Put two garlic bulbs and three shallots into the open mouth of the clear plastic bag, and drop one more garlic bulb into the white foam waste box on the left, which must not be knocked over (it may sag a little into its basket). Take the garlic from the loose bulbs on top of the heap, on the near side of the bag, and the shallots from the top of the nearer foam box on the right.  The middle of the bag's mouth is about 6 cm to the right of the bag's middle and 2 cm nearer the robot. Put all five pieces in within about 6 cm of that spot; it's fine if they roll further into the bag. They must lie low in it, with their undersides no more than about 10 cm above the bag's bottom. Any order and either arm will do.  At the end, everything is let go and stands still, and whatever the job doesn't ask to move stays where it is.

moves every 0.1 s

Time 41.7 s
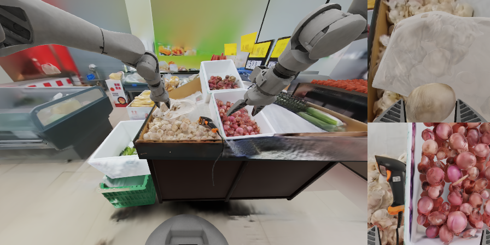C532 R573564367498586551600500504119e628493263 L472574421500578563600505494060e429478299 E500533

L583484543510491495500e558517531
L562497521505494496500e541515520
L528504507501498498500e519509509
L508504501
L502501501
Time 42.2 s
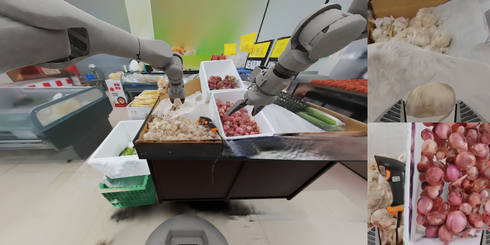C532 R573564367498586551600500504119e628493263 L491572430499573568600500502060e443483307 E500533

L502500500
L503500500
L503500500
L502500500
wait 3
L501505503
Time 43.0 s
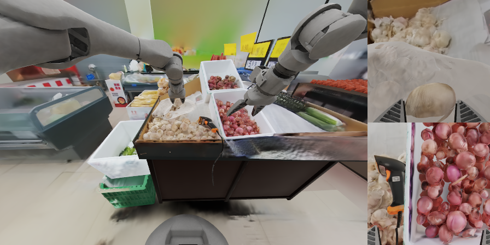C532 R573564367498586551600500504119e628493263 L491572430499573568600500501060e444483307 E500533

L500509507
L499512510
L498512511
L497510508
L497510508
